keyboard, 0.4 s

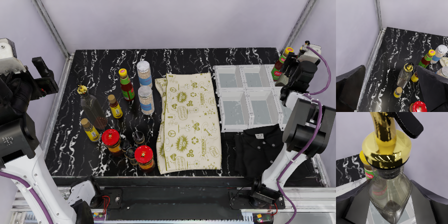R 521 772 690, 38 10 92, 93 0 -38, 63. L -372 491 409, -21 20 96, 98 -1 21, 86. Camera 953, -2 86 51, 100 2 0

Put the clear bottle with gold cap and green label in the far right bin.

R> f1 z18
